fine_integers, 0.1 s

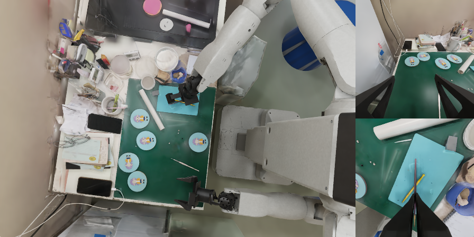R 465 -177 57, 19 19 -96, 42 -90 -9, 4. L 452 232 152, 95 -2 -32, -2 -100 1, 89. Camera 483 -13 1214, 0 -6 -100, -99 -11 0
46547,-17743,5703,-29118,-6255,-3343,442,45247,23196,15150,25360,-105,18168,8917

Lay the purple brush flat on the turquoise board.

47560,-20371,5149,-29431,-5110,-3446,132,45247,23196,15150,25360,-105,18168,8917
